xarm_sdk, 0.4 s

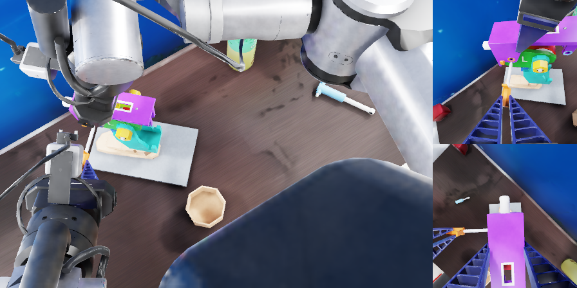R 458 29 244, 23 25 -94, 73 -68 -1, 48. L 393 107 218, 72 -30 -63, -52 -83 -20, 13. Camera 136 6 878, 25 -15 -96, -52 -85 0
right.set_servo_cartesian([457.7, 28.9, 243.9, -179.5, -19.9, 46.8])
right.set_gripper_position(395)
left.set_servo_cartesian([392.9, 106.6, 218.1, -162.6, -48.8, -45.5])
left.set_gripper_position(104)

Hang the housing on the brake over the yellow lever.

right.set_gripper_position(34)
left.set_servo_cartesian([397.4, 102.0, 220.1, -161.9, -49.0, -46.1])
left.set_gripper_position(0)
